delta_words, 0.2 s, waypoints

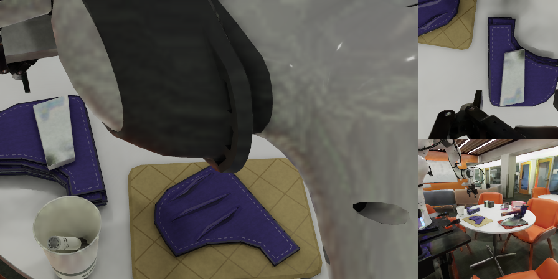R -151 681 609, 1 100 -1, -96 1 -28, 87. Camera 871, 6 79 61, 100 -8 0

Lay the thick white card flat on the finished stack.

R right 1 up 1 near 1 ccw 1 open 1
